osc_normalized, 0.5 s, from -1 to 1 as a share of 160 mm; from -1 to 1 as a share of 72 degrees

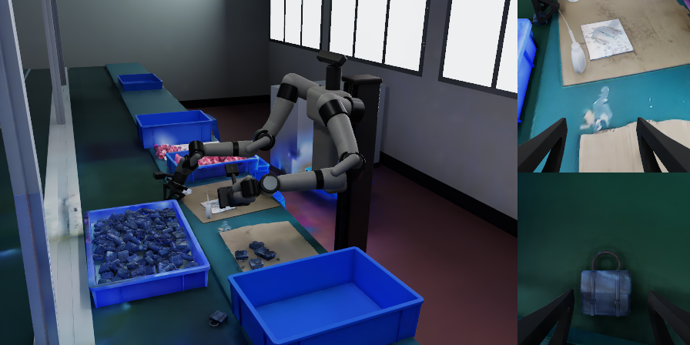R 625 -195 -1, 49 14 -86, 17 -98 -7, 62. L 465 182 136, -4 -84 -54, -100 5 0, 57. Camera 898 1707 817, -31 -89 -34, -94 33 0

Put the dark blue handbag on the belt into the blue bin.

[0.034, 0.004, -0.042, -0.002, -0.001, 0.004, 0.52, 0.000, 0.000, 0.000, 0.000, 0.000, 0.000, -0.29]
